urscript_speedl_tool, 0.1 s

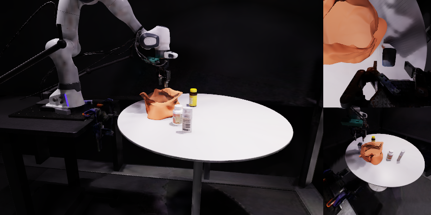R 7 317 1330, 0 100 1, -47 -1 88, 70. Camera 446, 0 33 94, 100 1 0

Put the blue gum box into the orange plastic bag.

speedl(in_tool([0.002, -0.001, 0.046, 0.00, 0.00, 0.00]), a=5)
rq_move(50)
